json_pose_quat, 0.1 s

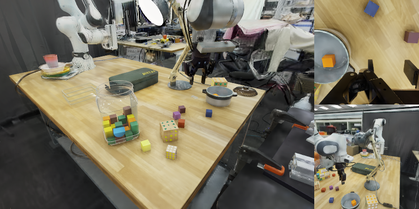R 504 -61 128, 0 3 -100, 46 89 2, 52. Camera 115 524 395, 65 -58 -49, -67 -74 -2
{"arm": {"position": [0.504, -0.061, 0.128], "rotation": [0.002, -0.235, -0.972, -0.013], "gripper": 0.052}}

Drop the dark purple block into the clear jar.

{"arm": {"position": [0.517, 0.007, 0.102], "rotation": [0.004, -0.260, -0.966, 0.000]}}
